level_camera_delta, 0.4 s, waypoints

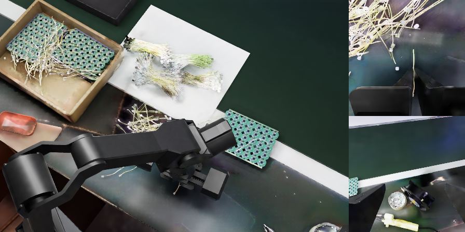R 319 691 80, 54 63 56, 72 -1 -69, 86. L 16 957 290, 3 100 8, 91 0 -41, 0. Camera 975, 0 91 41, 100 0 0

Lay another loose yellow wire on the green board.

R500500500500500500501 L503458501500501500499
